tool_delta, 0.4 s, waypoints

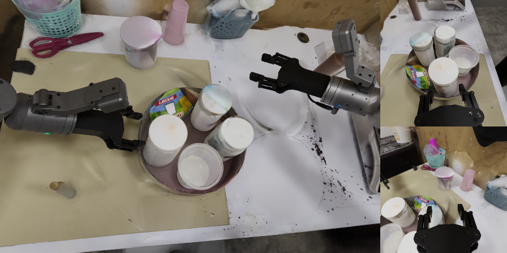R 253 418 334, -78 38 50, 54 -1 84, 57. L -5 502 196, 82 56 15, 17 0 -98, 55. Camera 695, 20 90 38, 98 -21 0

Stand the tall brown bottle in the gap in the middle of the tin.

R475661436483510507505 L500500500500500500501
